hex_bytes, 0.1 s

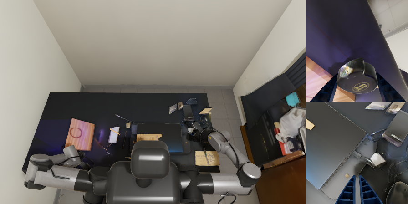R 296 1244 462, -35 85 40, 76 0 65, 6. L -551 1348 300, -22 97 13, -52 0 -85, 61. Camera 1402, 0 86 51, 100 0 0

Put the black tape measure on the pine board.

800800800800800800F0A7567937DC8007F77DDCEB
